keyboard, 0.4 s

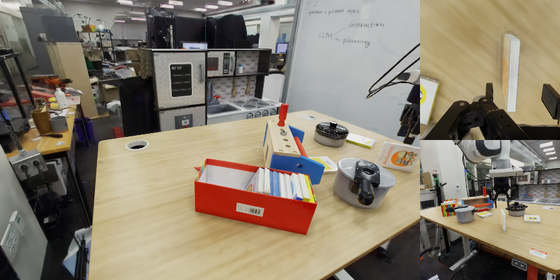R 645 275 595, 0 100 -1, -44 -1 -90, 60. Camera 392, 1 45 89, 100 -2 0

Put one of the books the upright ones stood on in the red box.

> d5 f13 s1 x10
